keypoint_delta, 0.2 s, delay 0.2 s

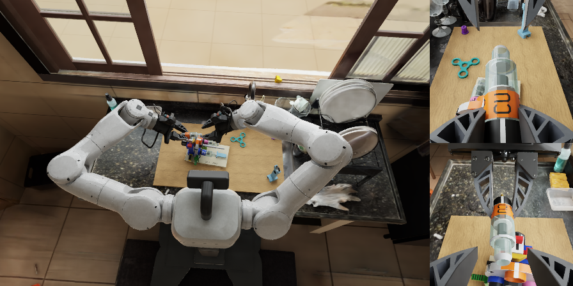R -35 930 546, -79 61 5, 6 0 100, 44. L -119 968 552, 79 61 -5, -6 0 -100, 29. Camera 1209, 1 88 47, 100 -1 0

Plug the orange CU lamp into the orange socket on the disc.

R494506505498497489498501498 L500500500502500529498500471
